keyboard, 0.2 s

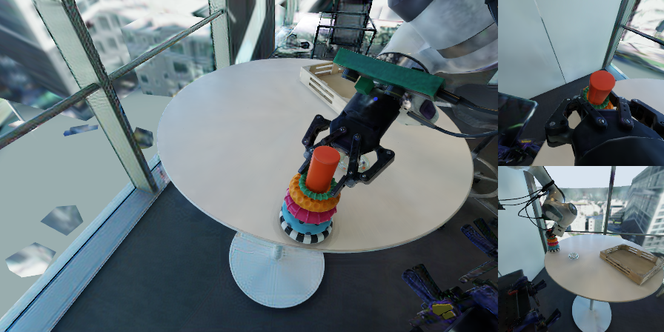R 115 304 263, -59 61 -53, -66 1 75, 61. Camera 438, 0 71 70, 100 0 0

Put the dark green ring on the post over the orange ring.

> x40
